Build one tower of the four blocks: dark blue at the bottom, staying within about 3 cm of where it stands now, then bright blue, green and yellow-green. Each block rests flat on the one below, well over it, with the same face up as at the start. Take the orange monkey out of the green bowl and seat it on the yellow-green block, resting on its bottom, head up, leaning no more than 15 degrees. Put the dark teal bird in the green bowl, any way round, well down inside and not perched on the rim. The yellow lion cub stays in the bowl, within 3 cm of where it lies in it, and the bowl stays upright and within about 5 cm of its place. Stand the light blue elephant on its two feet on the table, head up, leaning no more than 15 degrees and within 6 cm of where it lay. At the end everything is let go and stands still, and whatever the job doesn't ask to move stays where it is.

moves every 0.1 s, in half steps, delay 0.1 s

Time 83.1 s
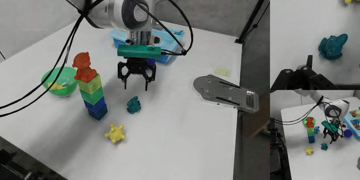C547 R502618356496593463401500511076e438495302

hold
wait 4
R506508503496514501508
R509516506492528503508
R510524507487542504506
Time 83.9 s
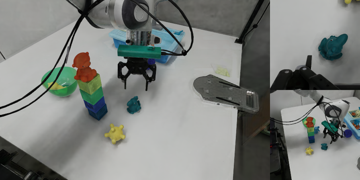C547 R502618356495592462401500513085e439497302

R510534513487550504500
R506544514487550504500
R503550511487550504500
R494560503490536504500
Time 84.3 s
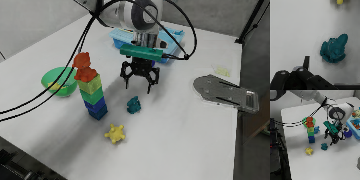C547 R503621355485590458406500535085e442506302

R489568497494524503500
R482572490497514503500
R477570486497510503500
R480562492500508500500
